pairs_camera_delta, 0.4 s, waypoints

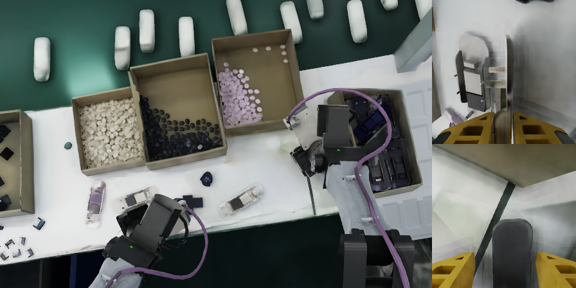R 209 12 1115, -3 -9 100, 84 -55 -3, 44. L -161 153 1077, -20 -22 95, 34 90 28, 9. Camera 1107, 0 -24 -97

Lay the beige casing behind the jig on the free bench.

R: position x=+6 y=+2 z=+5 rotation rx=-0.6 ry=+0.0 rz=+1.2 | L: position x=+0 y=-1 z=-1 rotation rx=+0.1 ry=+0.0 rz=-0.1 grip=-9
